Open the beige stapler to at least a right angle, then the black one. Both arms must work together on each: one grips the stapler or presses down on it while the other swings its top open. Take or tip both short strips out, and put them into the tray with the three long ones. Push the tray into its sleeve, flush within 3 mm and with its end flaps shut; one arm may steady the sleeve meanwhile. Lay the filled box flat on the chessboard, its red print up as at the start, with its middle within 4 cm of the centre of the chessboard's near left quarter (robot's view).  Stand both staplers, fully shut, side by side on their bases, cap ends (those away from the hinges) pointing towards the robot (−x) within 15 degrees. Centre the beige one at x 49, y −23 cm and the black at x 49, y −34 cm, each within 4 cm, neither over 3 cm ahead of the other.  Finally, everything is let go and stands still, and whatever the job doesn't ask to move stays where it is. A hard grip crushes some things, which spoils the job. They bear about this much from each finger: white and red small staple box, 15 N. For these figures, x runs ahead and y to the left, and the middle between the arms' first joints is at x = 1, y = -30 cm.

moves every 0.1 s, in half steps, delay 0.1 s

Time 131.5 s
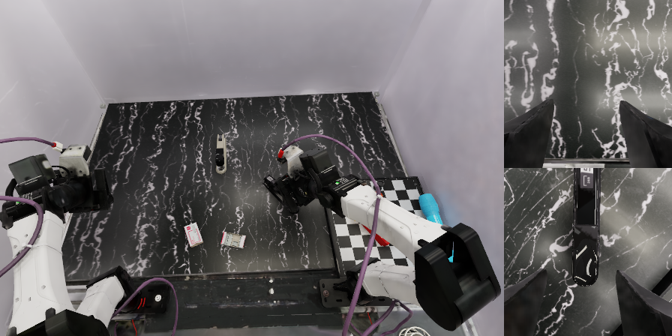C558 R524683346458576550575497567063 L399664334501576565600497502062

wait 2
R499524504
R498546509
R497544510
R493546518
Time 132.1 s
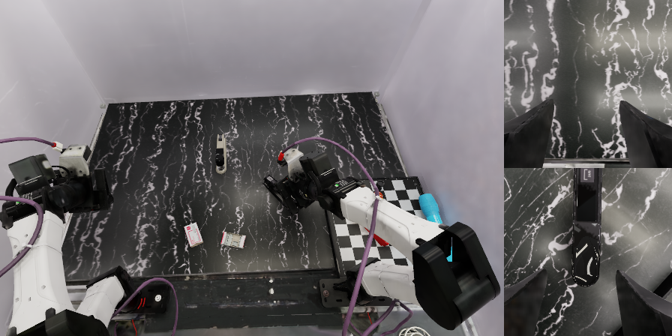C558 R524689345460578548575498567063 L399664334501576565600497502062

R489534525507500504500
R488534526509500505500
R489526522507500504500
R489520522507500504500
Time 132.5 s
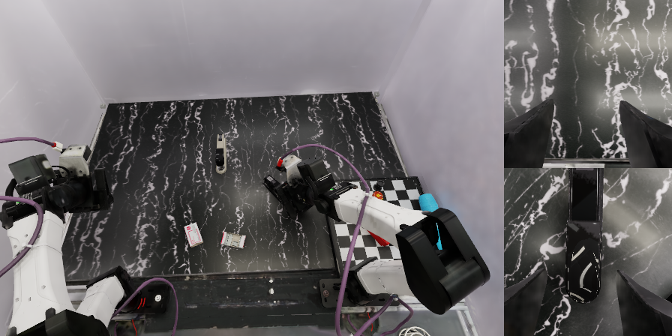C558 R524696346460579547575498566063 L399664334501576565600497502062

R488512524507500504500
R489516519507500504500
R493518515
R494514513
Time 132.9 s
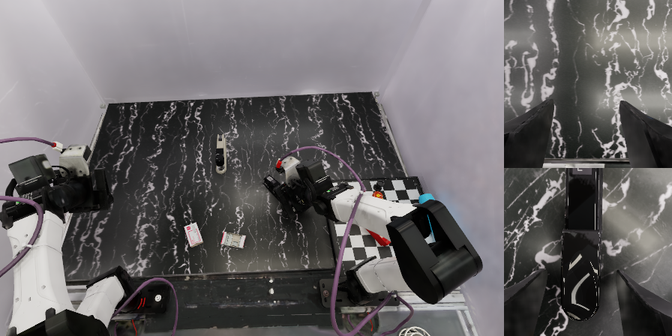C558 R524698347459578548575498566063 L399664334501576565600497502062

R493512515
R493512515
R492514512
R495510509
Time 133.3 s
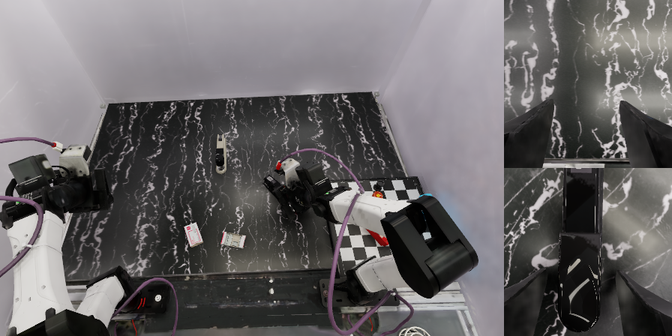C558 R524700347459577549575498566063 L399664334501576565600497502062

R494504510
R494498510
R494500510
R495500509
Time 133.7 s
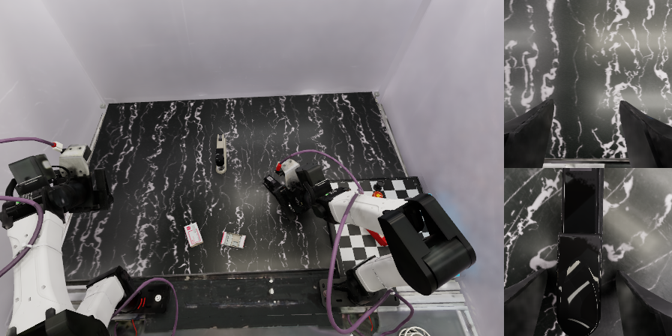C558 R523701347459577549575498566063 L399664334501576565600497502062

R495500509
R496500507
R498500506
R499498504
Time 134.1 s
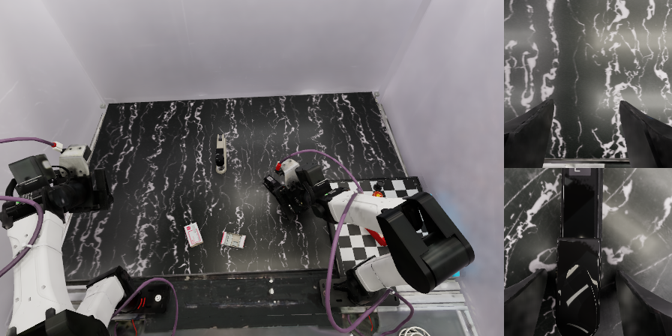C558 R523701348458576550575497566063 L399664334501576565600497502062

hold
hold
hold
R500500500500500500460
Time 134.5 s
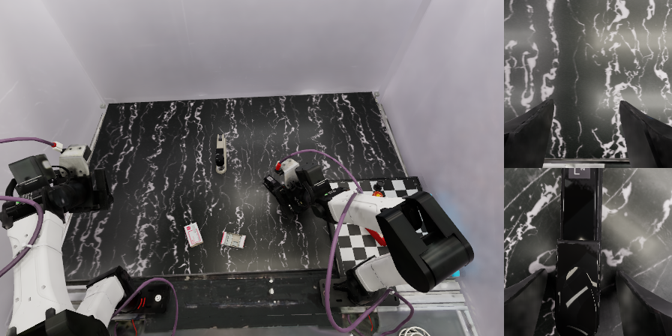C558 R523701348458576550575497566063 L399664334501576565600497502062

R500500500500500500460
R500500500500500500460
R500500500500500500466
R500500500500500500465
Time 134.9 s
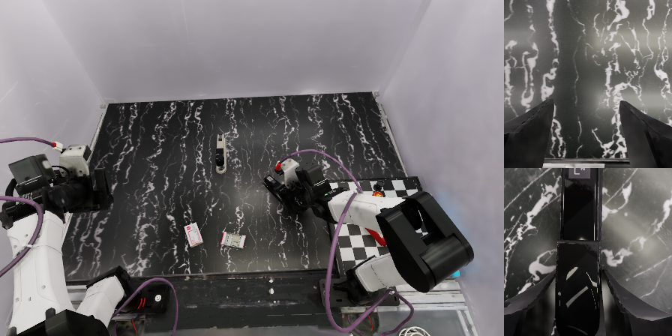C558 R523701348458576550575497566036 L399664334501576565600497502062

R500500500500500500465
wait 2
R500490500
R500480500
R500466500
R500452500
R493428502
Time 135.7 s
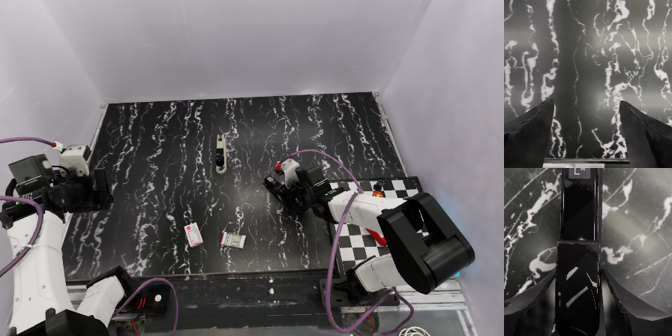C558 R524700347459578548575498566036 L399664334501576565600497502062

R484406510504496501490
R461410511507480504490
R442426509509466505490
R433454498506452505490
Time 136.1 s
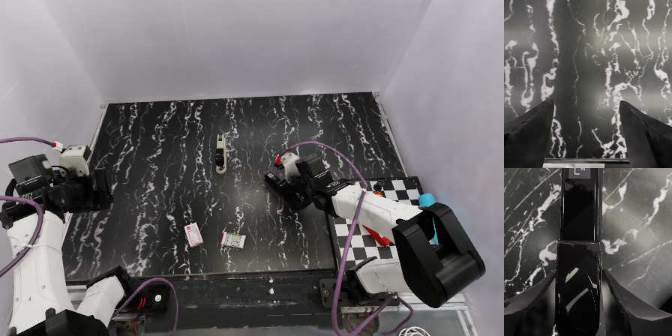C558 R522691348458578547572497569036 L399664334501576565600497502062

R430472487503444505490
R431480491503440505490
R430476495505438507490
R426472497508436509490
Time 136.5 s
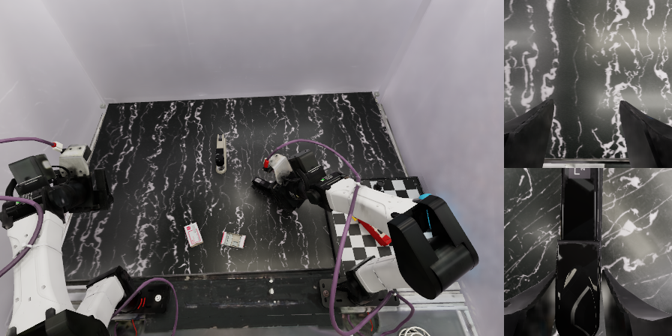C558 R516693344449580533553499585036 L399664334501576565600497502062

R425470496509434511490
R423474492506434511490
R423478489505434512490
R418484488504436511490
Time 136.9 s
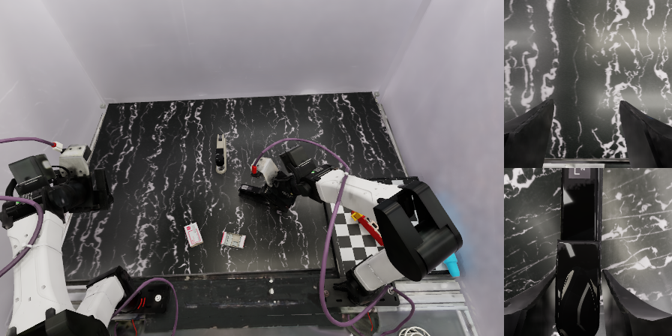C558 R508693343442579518528499596036 L399664334501576565600497502062

R417488484504438511490
R429484484504452511490
R448492487502468513490
R465498491502482513490
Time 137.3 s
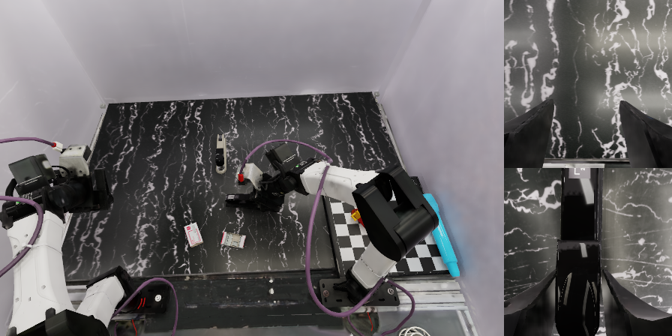C558 R501696341439579505506499600036 L399664334501576565600497502062

R474500496501488511490
R476504498501490511490
R478506495501492511490
R480506493501492511490
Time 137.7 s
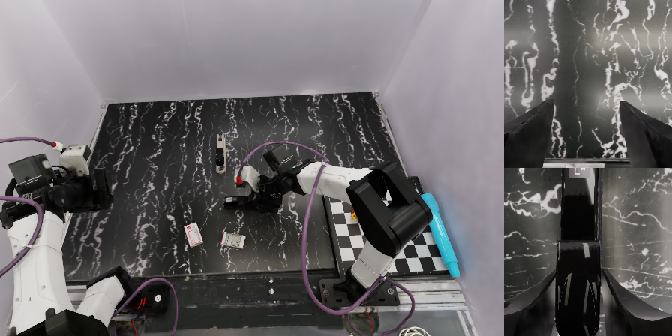C558 R501698341439579504504498600036 L399664334501576565600497502062

R478506492500492513490
R477502493501492511490
R478502495501494511490
R481506491499494510490
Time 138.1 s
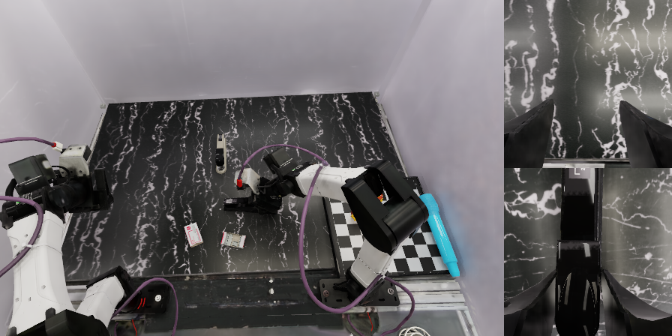C558 R500700341438578505504497600036 L399664334501576565600497502062

R482506490498494509490
R486504488496494507490
R489502488496494505490
R490500487496496505490
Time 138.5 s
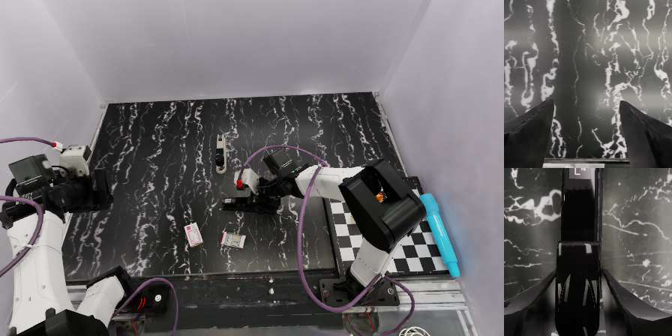C558 R499701342436577505503496600036 L399664334501576565600497502062

R492500485496496505490
R492500485496496505490
R493500486496496505490
R493500486495496503490
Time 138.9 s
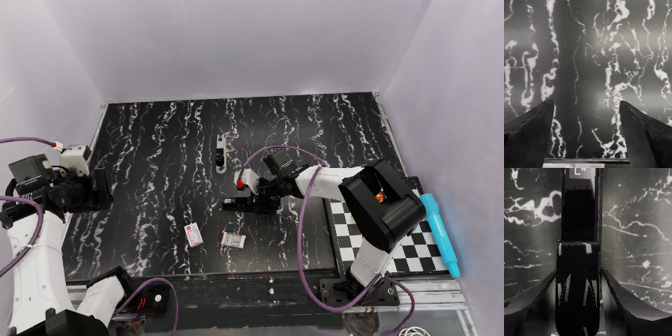C558 R499701342436576505503496600036 L399664334501576565600497502062

R495500488
R496500489
R498500493
R501500496
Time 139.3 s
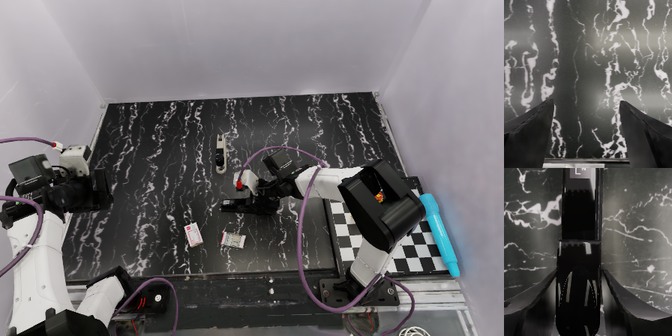C558 R498701340435576503501497600036 L399664334501576565600497502062

hold
hold
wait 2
R501500498498500499525
R501500498498500499525
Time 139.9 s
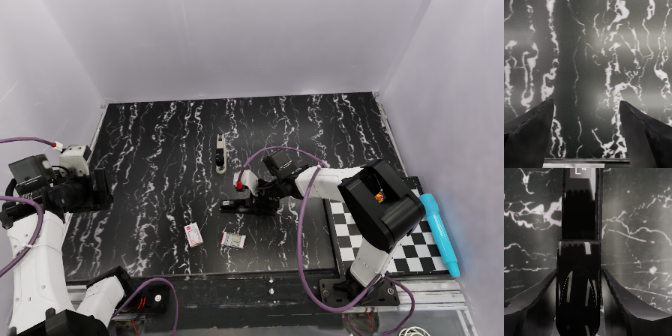C558 R498701340434575502501498600036 L399664334501576565600497502062

R503500500498500499524
R503500505
R505500507
R505502507
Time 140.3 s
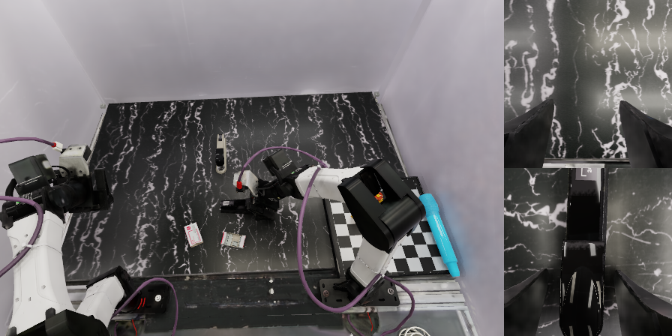C558 R498701339434575500500500600060 L399664334501576565600497502062

R503502505
R503488505 L526504504503506500500
R502472507 L552506507504514501500
R502446507 L577512511508528499500
R499420510506502500500 L585516512513536500500
R509402511509502508500 L576516513517538499500
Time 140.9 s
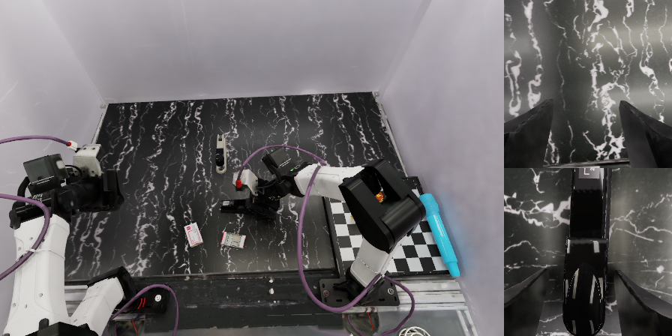C558 R498697339435576498500502600060 L408665334510575565599497488062

R518396510510502516500 L574516516518544497500
R530422502508502531500 L574514519518548494500
R534446500506500542500 L575512520521552494500
R532468496507496551506 L577512518522556493500
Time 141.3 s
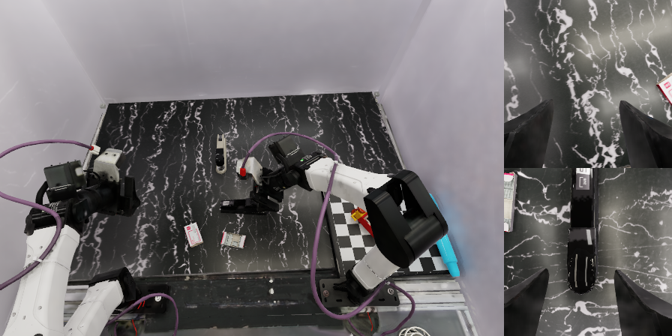C558 R502684341428570503504499600060 L418669336525571566595496469062

R526478491508494555506 L578512517522558493500
R520474499513492559506 L576508516523558491500
R519468503517490563500 L579508515522560490500
R508464507519490548500 L578508514523560488500
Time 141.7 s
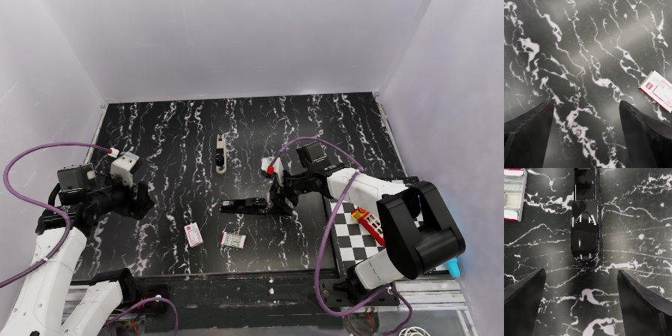C558 R510685339415553504507504600066 L427671337543564563584496446062

R496466505520488535500 L579512513520560489500
R486468501519488521500 L579516510519560487500
R487476497517490514500 L580514508519562484500
R491484495512492510500 L580512508519562484500
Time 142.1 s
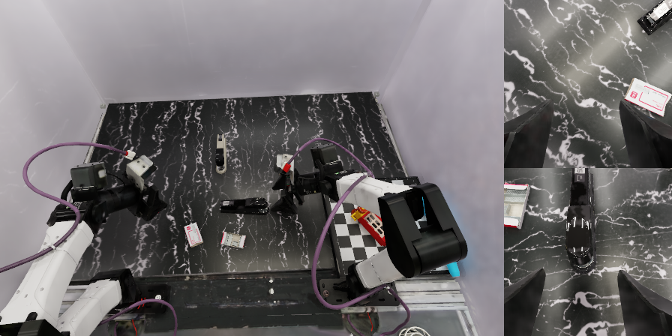C558 R511683341410542505506501600066 L436674339562559553567496426062

R494488495511494509500 L580512505518562482500
R495488496508494507500 L581510504518562482500
R496492499507496504500 L581510501517560480500
R499494502 L584506501518560479500
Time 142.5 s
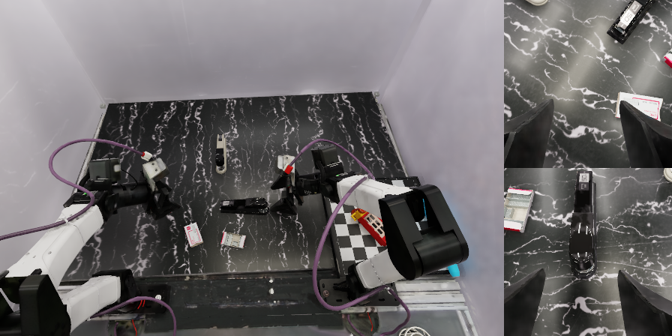C558 R511681340408539504503497600066 L445679341577553535545493411062

L584502504517560477500
L584498506518560476500
L586492511519560474500
L583488511518554476500
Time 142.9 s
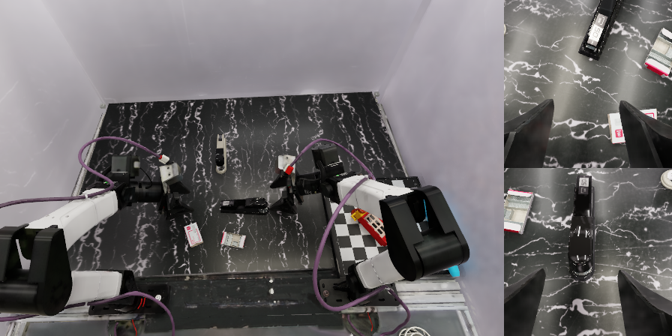C558 R511681340408538504502495600066 L456684342588546514520492402062

L577488506515548476500
L566486504513540479500
L554486502511532481500
L538484499507522485500
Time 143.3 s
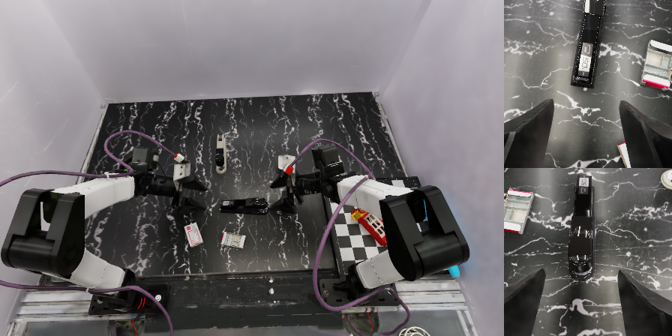C558 R511681340408538504502495600066 L464686344592540499501495400062

L532484496506518487500
L531484495505514488500
L533486499503512490500
L532490496502512489500
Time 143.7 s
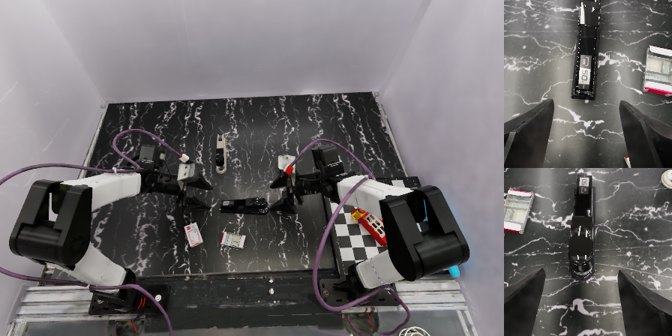C558 R511681340408538504502496600066 L468687344592538495496497400062

L531490498501512490500
L530490499498510490500
L527486497498510490500
L521484497498508490500
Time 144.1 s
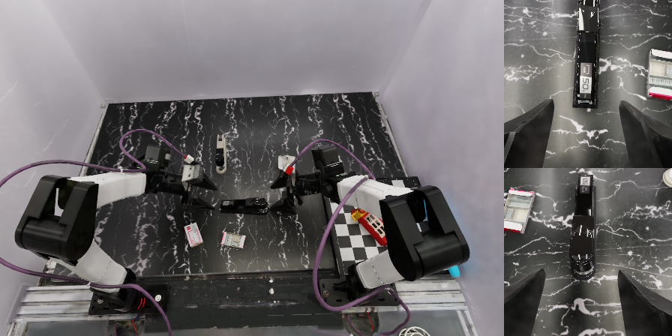C558 R511681340408539504502496600066 L470688345593537493493499400062

L517482496497506492500
L512484495497506492500
L514484493497506492500
L512484492495506493500
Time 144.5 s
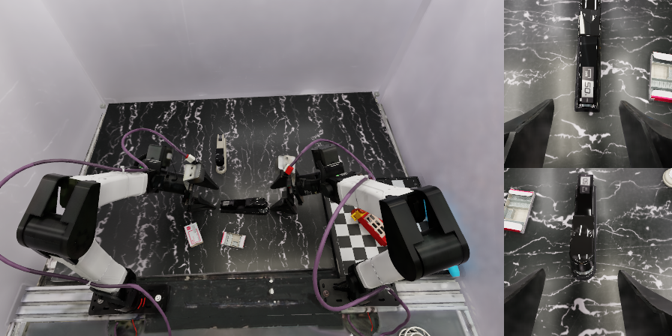C558 R511681340408539504502496600066 L471687345593536493493499400062

L511486494495504493500
L507492495495504496500
L502498494
L501502496
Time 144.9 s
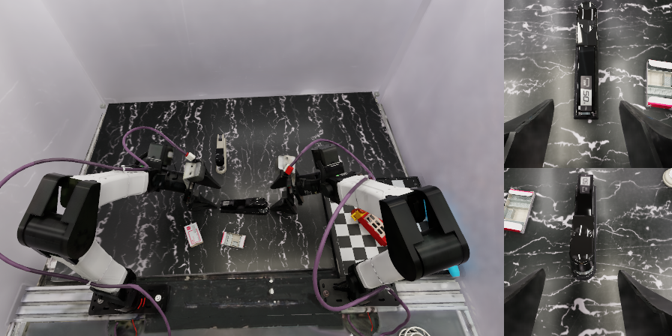C558 R511681340408539504502496600066 L472685345594533490490498400062

L498502496
L498502496
hold
hold
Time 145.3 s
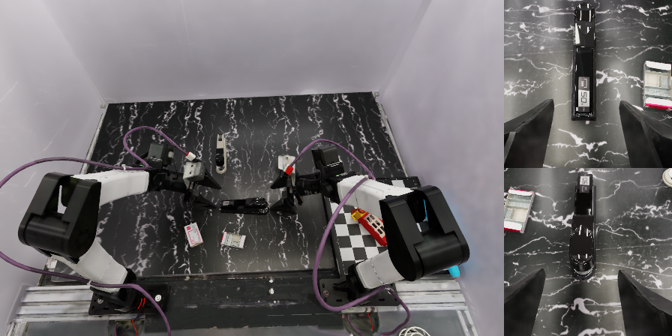C558 R511681340408539504503496600066 L472686344594533489490496401062

hold
hold
hold
R484518500
R469538499500502500500
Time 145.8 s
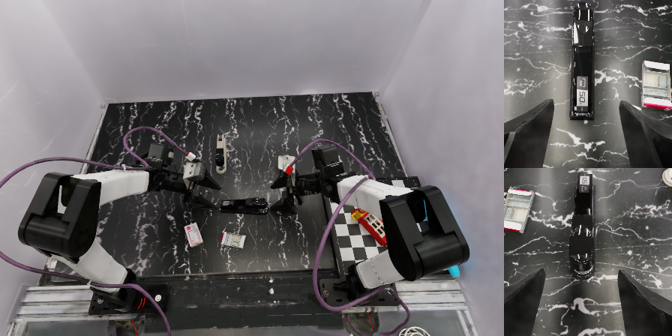C558 R511681340408539504503496600066 L472686344594533489490496401062

R460556500
R463568497
R477550502
R482536508503506503500
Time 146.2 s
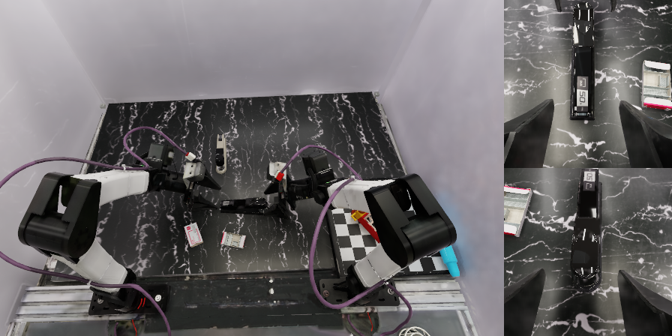C558 R505690339409540502502498600066 L472686344594533489490496401062

R485528508505504504500
R486530504
R489534498
R493524496
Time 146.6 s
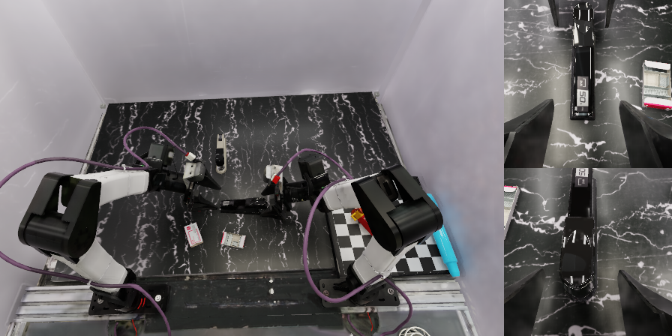C558 R503694340408539504503497600066 L472686344594533489490496401062

R495520496
R497520495
R498520493
R501526490
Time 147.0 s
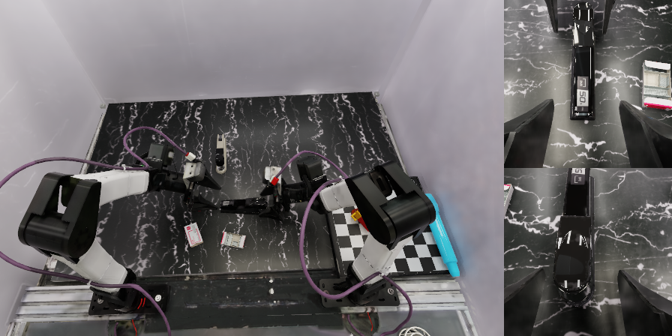C558 R503696341408539505503495600066 L472686344594533489490496401062

R501526490
R501522490
R501518490
R499512492
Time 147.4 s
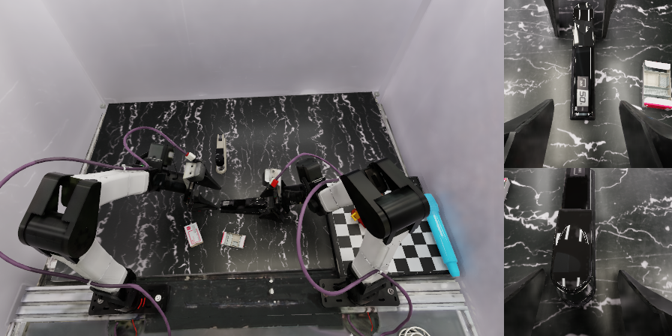C558 R503698341408539505503496600066 L472686344594533489490496401062

R499510492
R501510490
R502512489
R501510490
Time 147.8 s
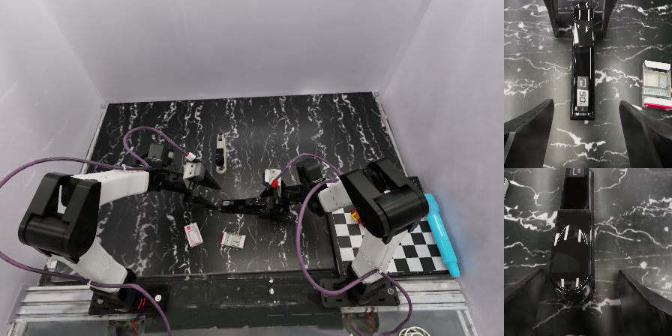C558 R503698341408539505503495600066 L472686344594533489490496401062

R501506493
hold
hold
hold
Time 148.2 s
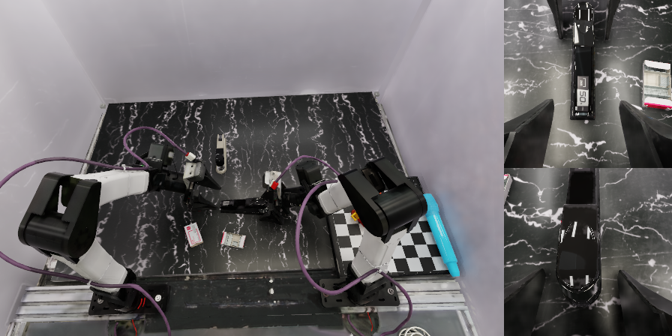C558 R503699340408539505504496600066 L472686344594534489490496401062

R500500500500500500460
R500500500500500500460
R500500500500500500460
R500500500500500500466
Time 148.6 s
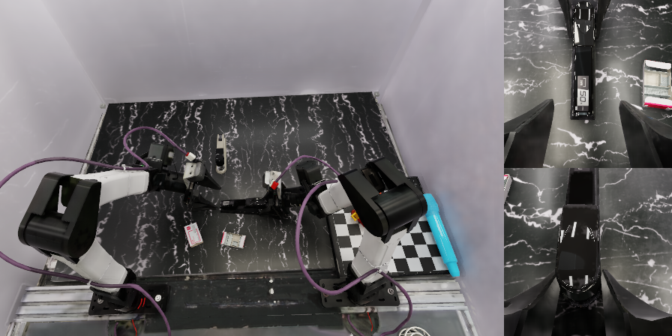C558 R503699340408539505504496600036 L472686344594534489490496401062

R500500500500500500466
R500500500500500500466
L516498500
L530498499
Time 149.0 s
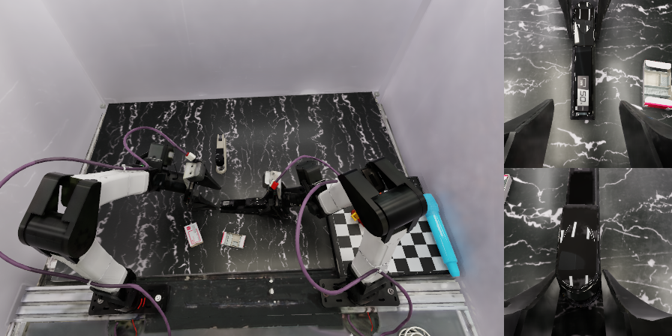C558 R503699340408539505504496600036 L472686344594534490490497401062

L537496497
L532500496
L524504497
L518508497494496500500
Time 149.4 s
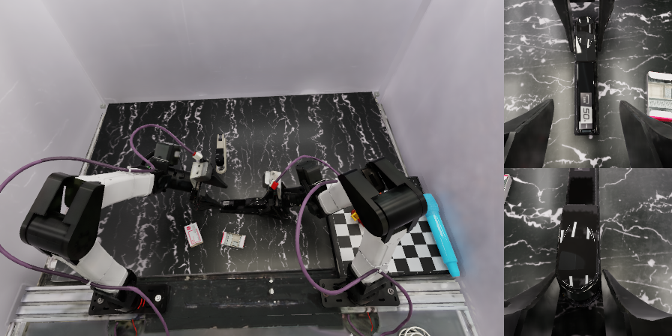C558 R503699340408539505504496600036 L478684345594533489489500401062

L518510494494496500500
L519512493494496500500
L518514492493496502500
L517512493493498502500
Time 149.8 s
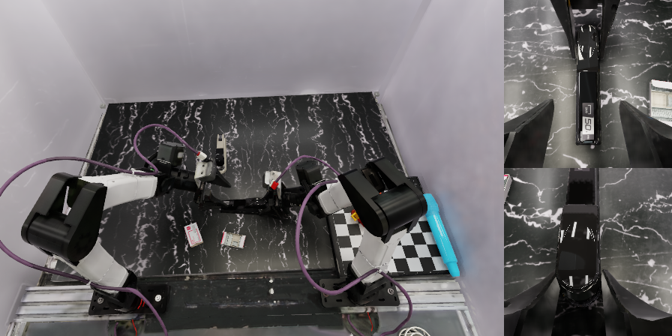C558 R503699340408539505504496600036 L481684345594533490489500401062

L510512495493498502500
L504514495493498502500
L500514497493498502500
L501516496493498502500
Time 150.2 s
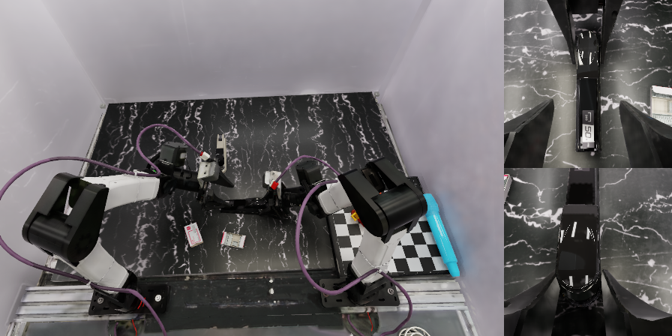C558 R503699340408539505504496600036 L482684345594533490489501401062

L500516494493498502500
L500516494493498502500
L498516493492498503500
L498516493493500502500
